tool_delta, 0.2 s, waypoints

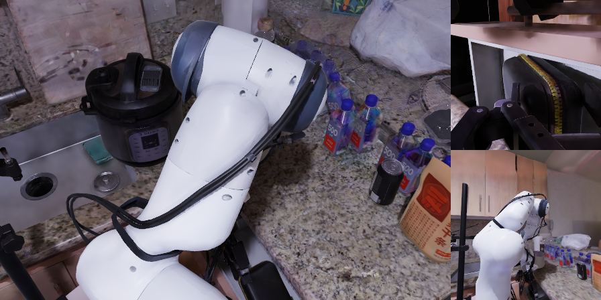R 41 959 493, 36 64 -67, -29 76 57, 61. Camera 921, 0 72 69, 100 0 0

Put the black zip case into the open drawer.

R503513515500502499520
